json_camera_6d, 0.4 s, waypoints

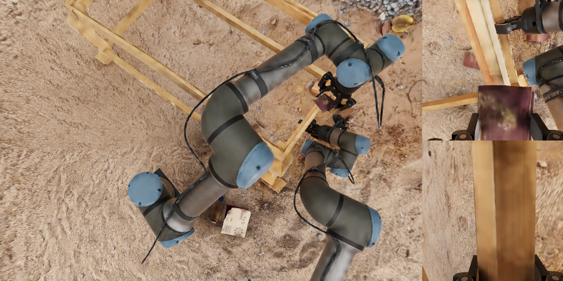R 441 -73 1518, -57 -31 76, 53 56 63, 53. L 405 -138 1125, -24 37 89, 59 79 -17, 56. Camera 1554, 0 -29 -96
{"right": {"position": [0.441, -0.073, 1.518], "rotation": [0.626, -0.765, 0.155, 0.535, 0.565, 0.629], "gripper": 0.053}, "left": {"position": [0.405, -0.138, 1.125], "rotation": [0.770, -0.486, 0.413, 0.590, 0.789, -0.171], "gripper": 0.056}}

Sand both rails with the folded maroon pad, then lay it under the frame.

{"right": {"position": [0.441, -0.073, 1.518], "rotation": [0.626, -0.765, 0.155, 0.535, 0.565, 0.629], "gripper": 0.012}, "left": {"position": [0.375, -0.168, 1.136], "rotation": [0.694, -0.580, 0.427, 0.708, 0.657, -0.259], "gripper": 0.015}}
